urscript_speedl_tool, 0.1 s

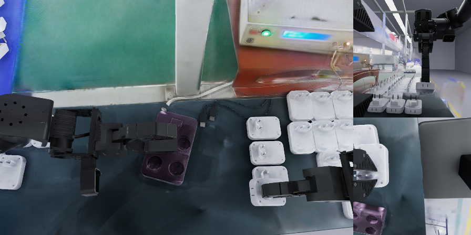R 200 636 50, -44 90 0, -90 -44 -1, 14. L 14 580 152, 100 0 3, 0 100 -1, 102. Camera 757, 0 95 32, 100 0 0

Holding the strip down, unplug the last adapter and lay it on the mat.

speedl(in_tool([0.040, -0.041, 0.017, 0.34, 0.02, -0.05]), a=5) # right
rq_move(255) # right
speedl(in_tool([0.000, 0.000, 0.000, 0.00, 0.00, 0.00]), a=5) # left
rq_move(14) # left
